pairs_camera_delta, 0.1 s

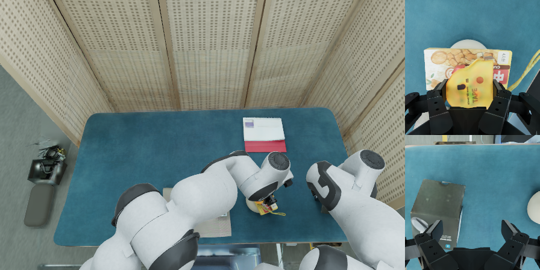R 494 234 994, 2 50 86, -100 1 1, 85. L 252 252 1055, 4 52 85, 41 77 -49, 59. Camera 1170, -2 -50 -87

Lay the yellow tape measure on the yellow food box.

R: position x=+0 y=+0 z=+0 grip=+1 | L: position x=+8 y=-2 z=+15 rotation rx=+1.5 ry=-1.4 rz=-0.6 grip=-40
